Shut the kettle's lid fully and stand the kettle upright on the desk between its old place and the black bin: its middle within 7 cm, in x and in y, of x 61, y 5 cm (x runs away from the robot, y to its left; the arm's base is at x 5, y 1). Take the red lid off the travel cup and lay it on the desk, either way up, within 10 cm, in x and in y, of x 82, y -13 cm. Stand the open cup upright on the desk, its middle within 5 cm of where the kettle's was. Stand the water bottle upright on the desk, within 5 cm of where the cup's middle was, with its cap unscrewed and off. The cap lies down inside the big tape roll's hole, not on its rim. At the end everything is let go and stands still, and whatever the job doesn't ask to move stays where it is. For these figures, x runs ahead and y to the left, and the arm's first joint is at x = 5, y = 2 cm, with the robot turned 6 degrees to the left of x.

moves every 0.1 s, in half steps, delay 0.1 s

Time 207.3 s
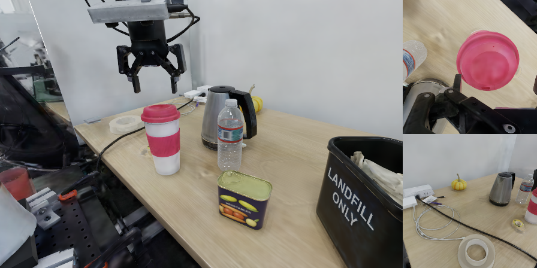C527 R473533364500600500401500516089e394412293

hold
hold
hold
R500514500494498500500
R502530498488498499500
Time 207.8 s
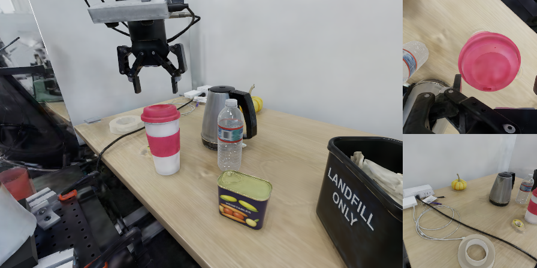C527 R473533364501600500401501516089e394412293

R502530500488500499500
R504538500488500501500
R508540503488500501500
R508534503490500501500
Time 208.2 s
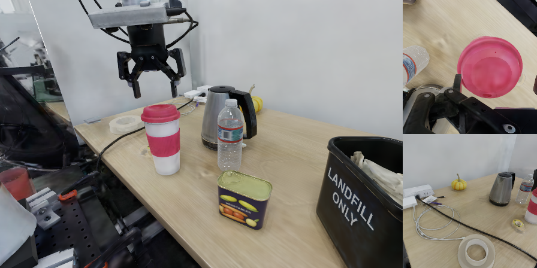C527 R473536363502600494401503515089e395412295

R508532505494500502500
R508528507
R508524505
R508526505
